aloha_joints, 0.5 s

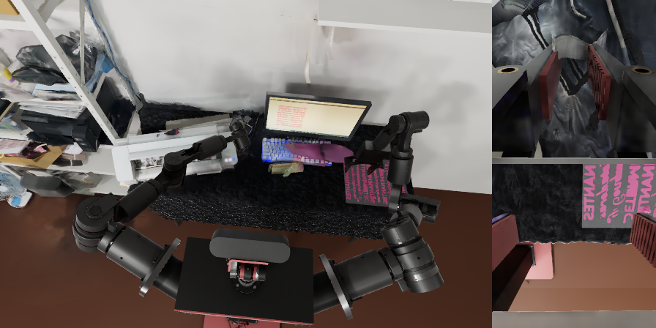R joints -69 61 126 -111 44 142 16, 446 -431 213, 2 1 -100, 0 -100 -1, 86. L joints 15 99 -14 -16 -50 44 -37, 752 69 40, 58 -7 -81, -39 -90 -21, 22. Camera -160 6 1352, 46 3 -89, 9 -100 2
[0.254, 1.728, -0.240, -0.283, -0.877, 0.764, -0.644, 0.25, -1.205, 1.069, 2.194, -1.944, 0.775, 2.482, 0.275, 1.00]

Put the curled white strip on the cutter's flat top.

[0.252, 1.705, -0.239, -0.335, -0.862, 0.788, -0.672, 0.21, -1.205, 1.069, 2.194, -1.944, 0.775, 2.482, 0.275, 1.00]
